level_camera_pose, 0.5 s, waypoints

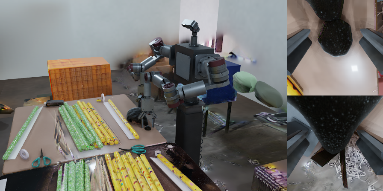R -4 849 1989, 0 100 -2, -80 1 59, 63. L 28 839 1668, 1 99 -11, 100 0 9, 62. Camera 855, 0 34 94, 100 0 0
R499712747500600498420501559063 L507710667501599489600500509062

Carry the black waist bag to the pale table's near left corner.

R499712747500600498420501559062 L507710667501599489600500508010
